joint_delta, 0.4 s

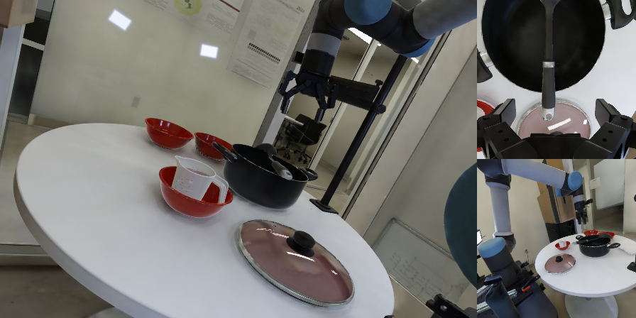R joints -203 -73 97 -110 -97 7, 562 -126 263, -10 -8 -99, -49 -86 12, 85. Camera 61 456 280, 73 -65 -24, -54 -75 39

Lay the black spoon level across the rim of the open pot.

R500498500500500500499
